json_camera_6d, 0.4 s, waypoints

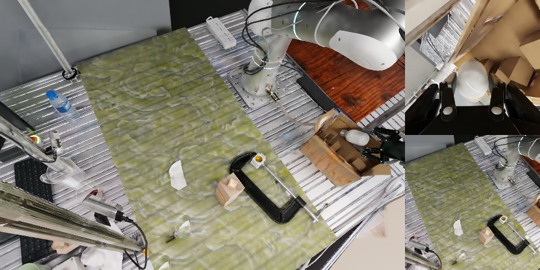R 558 13 833, -44 -30 85, -37 92 13, 48. Camera 894, 4 -45 -89
{"arm": {"position": [0.558, 0.013, 0.833], "rotation": [0.820, 0.255, 0.512, -0.369, 0.920, 0.132], "gripper": 0.048}}

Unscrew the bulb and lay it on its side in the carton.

{"arm": {"position": [0.555, 0.026, 0.859], "rotation": [0.817, 0.254, 0.518, -0.372, 0.918, 0.137], "gripper": 0.007}}
